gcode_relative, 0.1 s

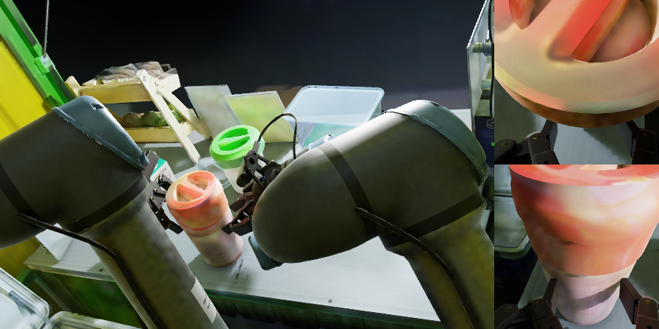R 506 364 113, -18 85 -50, 98 20 0, 61. L 482 477 121, 11 -53 -84, -98 -21 0, 60. Camera -100 -229 866, 62 50 -60, 39 -86 -32

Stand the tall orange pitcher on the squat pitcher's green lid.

T1 G91 G1 X0.2 Y1.0 Z4.1 A0.0 B0.0 C0.0 S60.2
T2 G91 G1 X0.2 Y0.0 Z3.3 A0.0 B0.0 C0.0 S60.2
